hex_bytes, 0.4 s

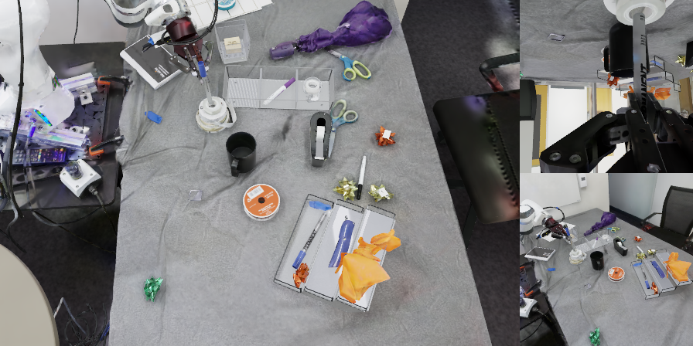R -156 979 794, 41 50 -76, 89 -4 45, 13. Camera 1161, 0 89 46, 100 0 0

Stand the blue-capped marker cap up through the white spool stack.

85380683080B7FE7F4F6C
